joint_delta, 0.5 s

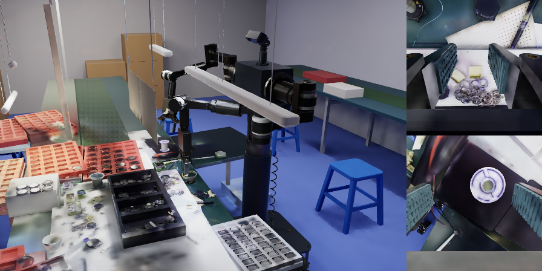R joints -5 6 -106 92 73 -17, 420 -420 142, 17 14 -98, 61 -79 0, 82. L joints 1 78 -57 91 -89 -43, 483 158 139, 0 0 -100, 2 100 0, 36. Camera 942 1677 896, -32 -88 -34, -94 34 0

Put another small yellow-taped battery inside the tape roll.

R500500500500500500502 L513527569505511523502
